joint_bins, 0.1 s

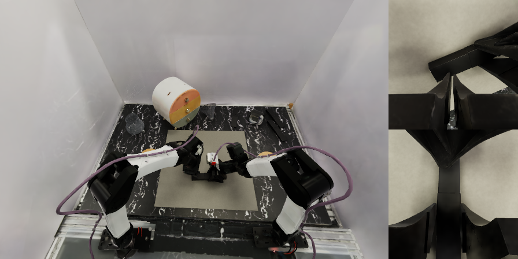R joints 27 103 40 13 -52 -43, 259 -43 25, -1 88 -48, 100 1 0, 34. L joints -43 106 69 -30 6 -30, 261 16 45, 20 -33 -92, -27 -92 27, 0. Camera -81 8 817, 62 2 -78, -1 -100 -3

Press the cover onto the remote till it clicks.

128 128 128 128 128 128 52 128 130 126 132 129 129 0
